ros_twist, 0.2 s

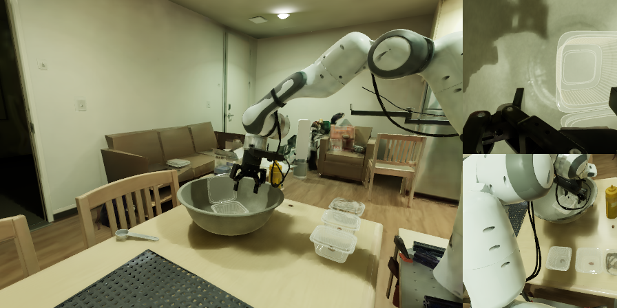R 655 -2 107, 2 29 -96, 51 82 26, 88. Camera 229 747 463, 54 -81 -23, -83 -56 2

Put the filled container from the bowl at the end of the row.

twist: {linear: {x: 0.002, y: 0.030, z: -0.096}, angular: {x: 0.00, y: -0.03, z: 0.02}}
gripper: {position: 0.048}
